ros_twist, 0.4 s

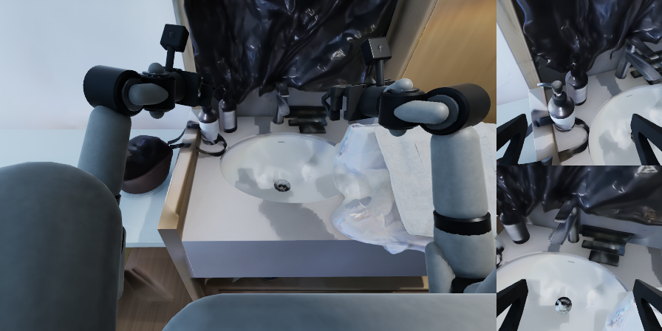R 563 -158 254, 87 25 -42, 27 -96 -1, 90. L 599 180 264, 87 -28 -41, -31 -95 0, 89. Base. Camera 65 59 538, 70 0 -71, 0 -100 0

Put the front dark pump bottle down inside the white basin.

right_twist: {linear: {x: 0.000, y: 0.000, z: 0.000}, angular: {x: 0.00, y: 0.00, z: 0.00}}
right_gripper: {position: 0.089}
left_twist: {linear: {x: 0.000, y: 0.000, z: 0.000}, angular: {x: 0.00, y: 0.00, z: 0.00}}
left_gripper: {position: 0.089}
cmd_vel: {linear: {x: 0.048, y: -0.010}, angular: {z: 0.004}}
